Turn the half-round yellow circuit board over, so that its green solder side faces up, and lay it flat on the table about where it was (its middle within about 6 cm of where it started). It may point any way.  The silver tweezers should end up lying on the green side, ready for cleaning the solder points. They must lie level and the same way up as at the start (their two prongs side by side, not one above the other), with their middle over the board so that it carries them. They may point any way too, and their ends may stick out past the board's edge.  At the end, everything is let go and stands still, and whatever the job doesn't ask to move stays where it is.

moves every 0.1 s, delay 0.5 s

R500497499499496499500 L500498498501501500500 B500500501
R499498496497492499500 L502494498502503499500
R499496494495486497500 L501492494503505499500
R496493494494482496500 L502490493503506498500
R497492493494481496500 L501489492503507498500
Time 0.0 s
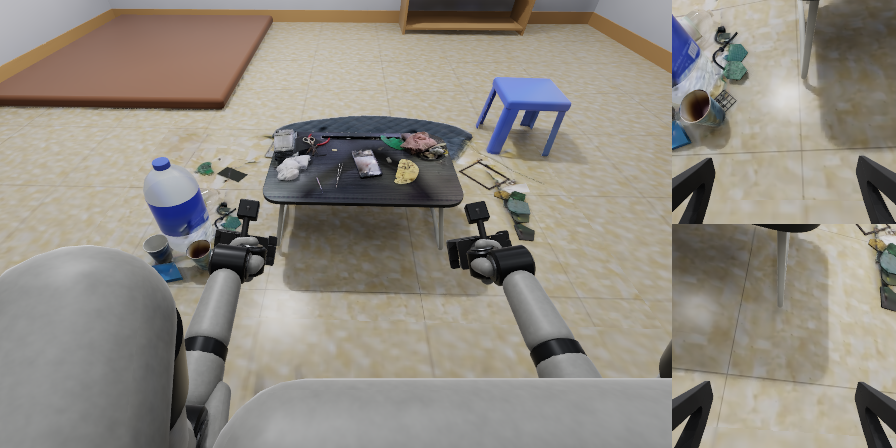C545 R581657390510566574598479506089e575603273 L444656390489565575598518499089e455603272

R499492493495481495500 L502489492504507498500
R498494492494481495500 L502490492504507498500
R496494492494481495500 L503491491503507498500
R496492494496481494500 L502490492503507498500
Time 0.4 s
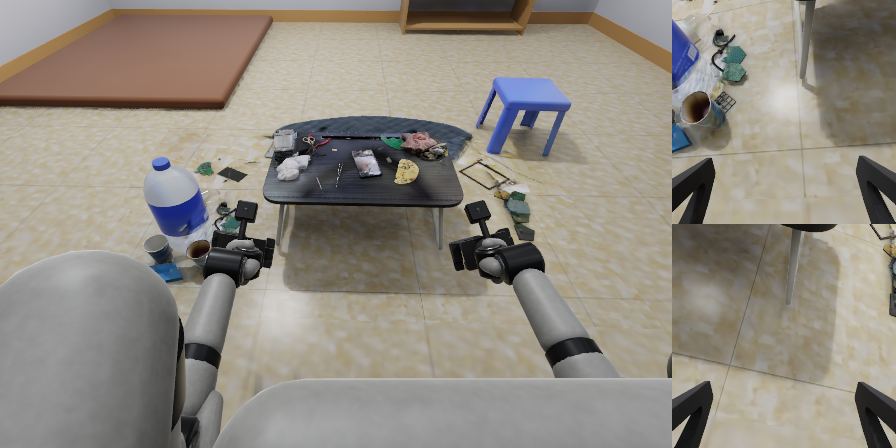C545 R580656389501569572596478520089e580601272 L443655388492564576598518495089e452604269

R496492494496481494500 L502489492504507498500
R495494492495481495500 L502489491504507498500
R494493492495481495500 L503490491503507498500
R494494493496481494500 L503490491503507498500
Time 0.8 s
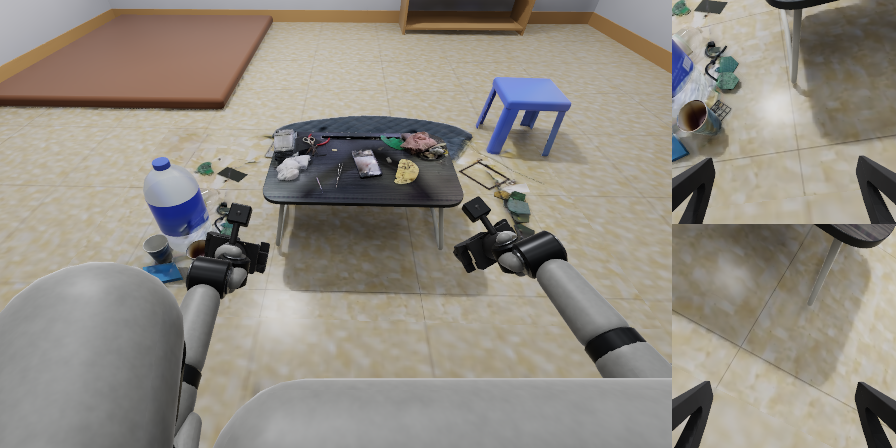C545 R579652387487575565586476545089e591594272 L443652384500561579598517487089e448604262

R493495492496481494500 L503489492504507498500
R493496491496481494500 L503490491504507498500
R493497491496481493500 L504490491503507498500
R493498491496482493500 L504489491503507498500
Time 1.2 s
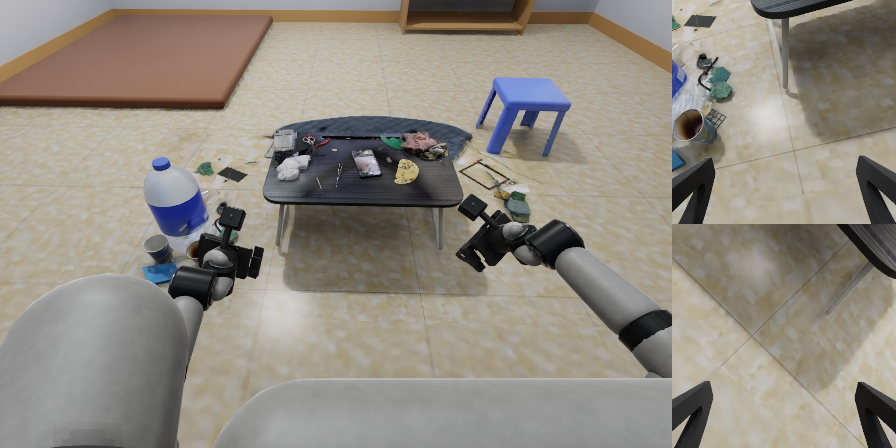C545 R576649385476579556569474567089e599586274 L442649380508558581597515480089e444603256

R491497491496481494500 L504489491504507497500
R491498491496481494500 L503490491504507497500
R492498491496482493500 L504491490503507498500
R490499490496482493500 L504489491503507498500
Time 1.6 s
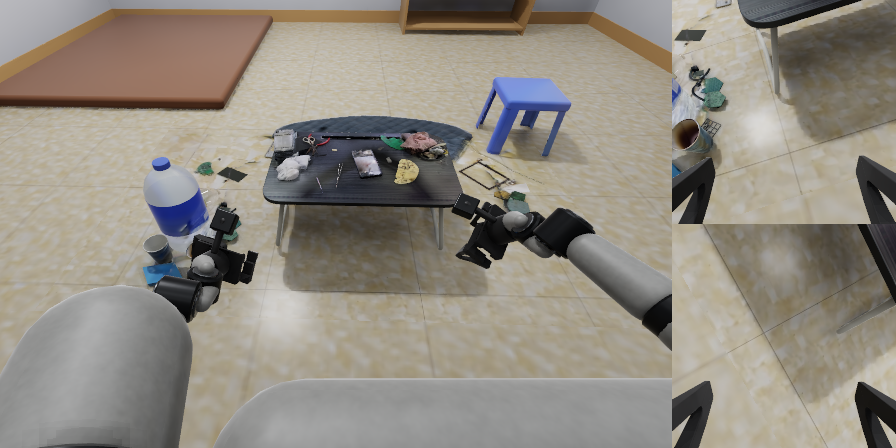C545 R572645383468583547550472582089e604580276 L442646377515555582595514473089e441602252

R489499490497481493500 L504488491504507498500
R489500490497482493500 L504490491504507498500
R487500490497482493500 L505491490503507498500
R485500490497481493500 L505490490503507498500
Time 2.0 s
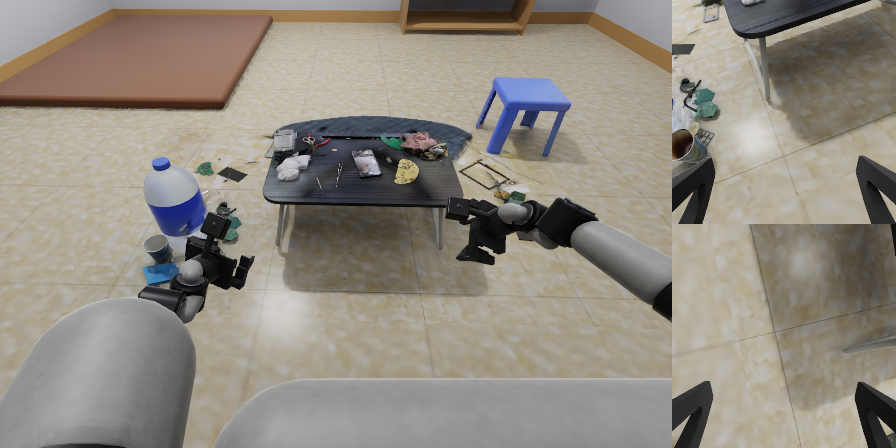C545 R568643381465587533521473594089e605574280 L441643372524551582593513465089e438601246

R482500491498481494500 L504488490503508498500
R482500491498482494500 L504489490503508498500
R482501490498482494500 L504490491504507498500
R481501490498481493500 L504490490504507498500
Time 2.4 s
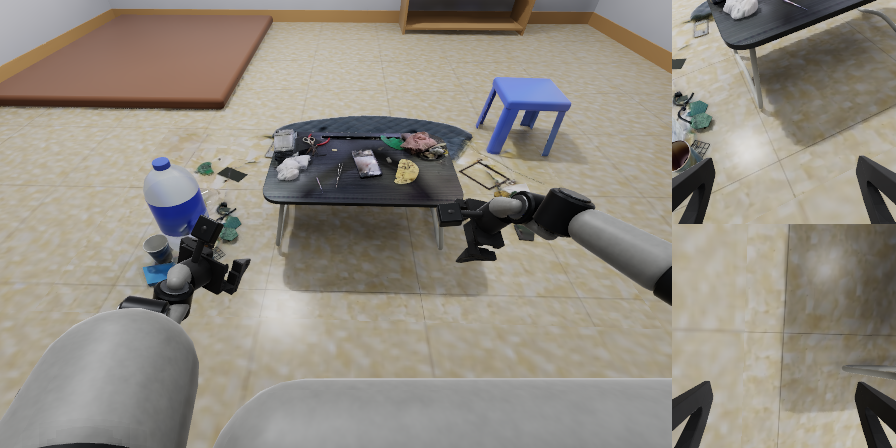C545 R564641378466592522493475597089e605570283 L441640368531548582590512458089e436600242

R480502490498481493500 L504490490503507498500
R479502491499481494500 L503490490503507498500
R479502491499481494500 L505489490503508498500
R479503490499482493500 L504490490503507498500
